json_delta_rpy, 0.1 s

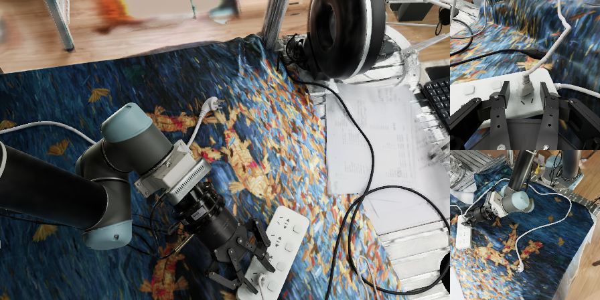R 636 -184 44, 51 -69 -52, -81 -58 -1, 47. Camera 484 -273 809, 18 42 -89, 97 -24 8

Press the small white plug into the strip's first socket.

{"arm": {"position": {"x": 0.8, "y": -0.2, "z": 1.4}, "rotation": {"roll": 2.5, "pitch": 0.9, "yaw": -4.0}}}
